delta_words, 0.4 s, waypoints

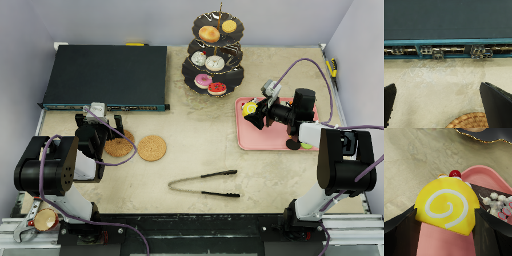R 220 876 534, -75 36 56, 60 1 80, 50. L -291 900 512, 0 23 97, 100 3 -1, 88. Camera 954, 1 88 47, 100 -1 0

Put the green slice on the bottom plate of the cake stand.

R right 26 up 32 away 121 tipaway 3 ccw 13 tipleft 6 close 11 L right 0 tipaway 0
